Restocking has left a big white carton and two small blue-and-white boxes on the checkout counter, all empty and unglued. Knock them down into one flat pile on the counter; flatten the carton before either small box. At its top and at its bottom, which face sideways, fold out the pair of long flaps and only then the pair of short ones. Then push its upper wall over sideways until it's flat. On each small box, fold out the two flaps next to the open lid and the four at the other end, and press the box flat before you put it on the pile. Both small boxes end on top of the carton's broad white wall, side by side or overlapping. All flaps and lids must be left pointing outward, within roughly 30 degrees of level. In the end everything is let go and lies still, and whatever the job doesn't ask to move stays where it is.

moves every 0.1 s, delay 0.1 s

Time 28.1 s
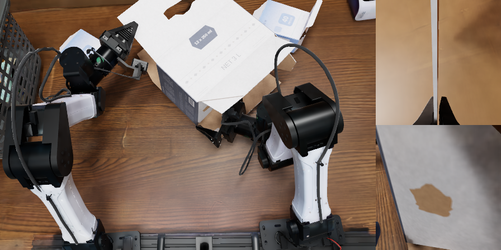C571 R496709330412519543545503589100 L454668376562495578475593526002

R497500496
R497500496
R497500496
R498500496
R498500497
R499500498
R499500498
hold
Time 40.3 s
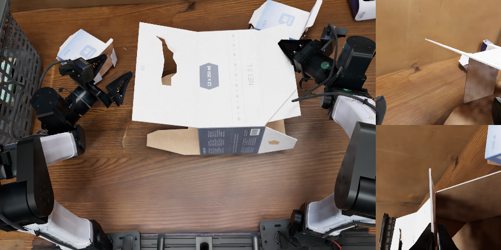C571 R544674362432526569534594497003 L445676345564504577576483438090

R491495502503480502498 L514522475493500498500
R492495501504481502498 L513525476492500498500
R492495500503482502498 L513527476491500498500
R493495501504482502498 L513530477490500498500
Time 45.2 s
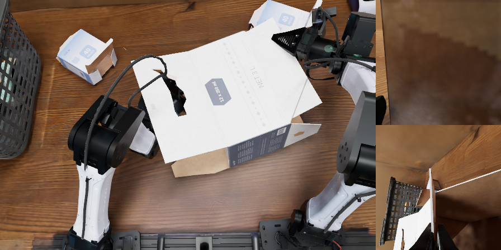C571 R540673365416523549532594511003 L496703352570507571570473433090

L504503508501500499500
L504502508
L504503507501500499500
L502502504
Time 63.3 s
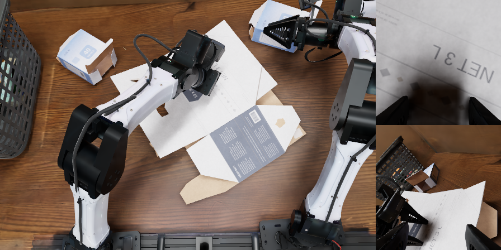C571 R537677374405514529532552579049 L498706355529586542583499444050

R509501492539510480500 L484555492494503503500
R511501483509520488500 L487532492496503502500
R515495487496525494500 L489511492497502501500
R515495493492525496500 L484491488499502499500
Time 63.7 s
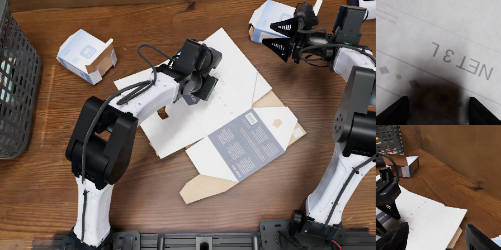C571 R539679371412516544545509589049 L497715356530586542582499443050

R513500496491523498500 L478477485501502498500
R512500498494522497500 L473465483503502497500
R510497500496517497500 L480466488504502497500
R511495499498517497500 L479463489506502496500
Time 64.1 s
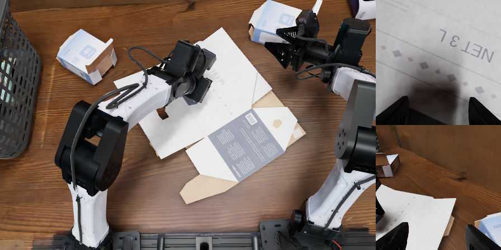C571 R541682369422522558562515577049 L492707354532584545582499443050

R512494499501518496500 L476465486505503496500
R513495497500519496500 L471466484505502496500
R514495497500521496500 L465467485507501495500
R515494497501522495500 L461472484509500494500
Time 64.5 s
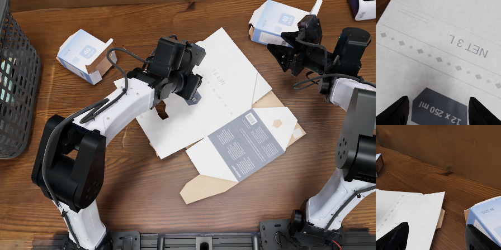C571 R544683368433524570574513566049 L484696352535578552583499445050

R514495497501521496500 L460479483508499495500
R513495498501520496500 L458487483507499496500
R513496497501520496500 L457492483508499496500
R513495496501520496500 L454495482508499496500
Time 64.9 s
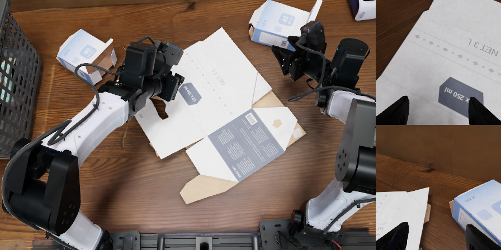C571 R547684367444527579583512555050 L473691351536571561586500449050

R510492498502516496500 L467498483505501497500
R511492498502516496500 L469497483505501497500
R512492497503517496500 L466496483507501496500
R513493495503519496500 L457496481508499496500
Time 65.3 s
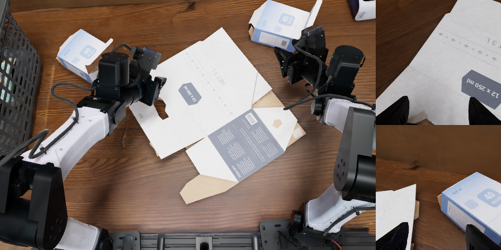C571 R549685366456529585590509543049 L461690349536564568588500453050

R511492497503516496500 L470497483506501497500
R512492497502516496500 L473498483506502497500
R513492497503518496500 L470498482507501497500
R514492496503519496500 L460498481508499496500
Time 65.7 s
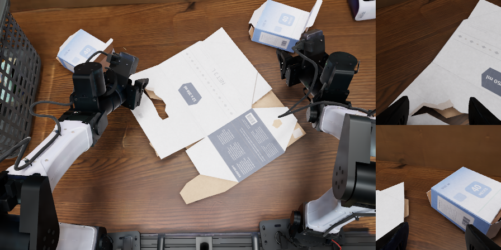C571 R551686365468531589595507532049 L449688348535556575590501457050

R512492497503516497500 L473499482505501497500
R513494498503517497500 L475504482504502497500
R513495498503518497500 L472507481504502496500
R514497498502520496500 L463510480505500495500
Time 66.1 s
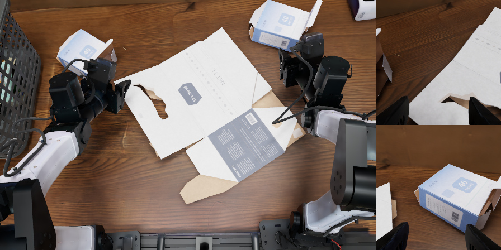C571 R553687365480532593598504520050 L437687347534549580592500461050

R514496497502516497500 L477510482503502496500
R515494502502518498500 L479511485504503498500
R515494507502519500500 L475513488505503499500
R513495510502520500500 L468518488505502500500
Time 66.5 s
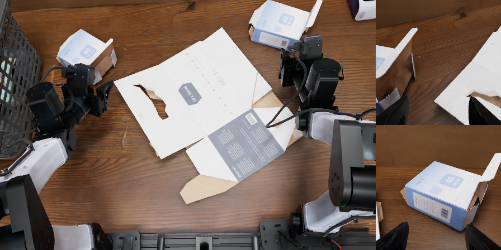C571 R555688365493533594600502507050 L426686347532540586594501465050

R515497510501521501500 L471524492504503504500
R515497509501520501500 L477524495504504507500
R514497507501519501500 L482523497504505508500
R513497506501517500500 L484517499504504508500
